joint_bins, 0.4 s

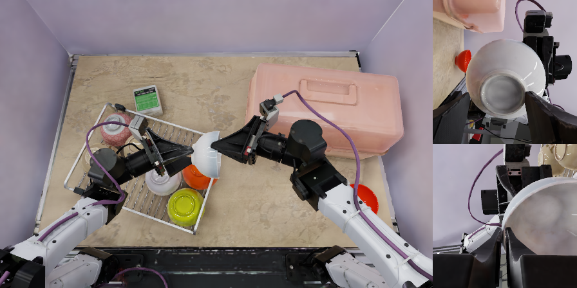R joints 27 75 49 16 -39 83, 281 -13 291, 40 91 -15, -7 -14 -99, 4. L joints -18 77 27 47 43 -90, 278 62 227, 48 -88 -6, 8 -2 100, 63. Camera 79 -16 847, 34 1 -94, 0 -100 -1

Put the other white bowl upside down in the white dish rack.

128 129 128 128 127 128 0 129 128 128 129 129 128 176
